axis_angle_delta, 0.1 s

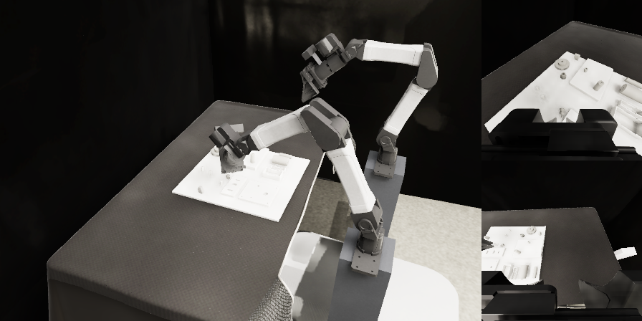R 331 -251 218, 73 0 -68, -1 -100 -1, 74. L 496 121 56, 47 -65 -60, -81 -58 0, 20. Camera 22 1153 819, 33 -78 -53, -92 -39 0

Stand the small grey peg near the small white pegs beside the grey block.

right position: 0.0 0.0 0.0
left position: 0.9 -0.9 -1.5; rotation: -0.07 0.30 -0.95 1.9; gripper: 2.3
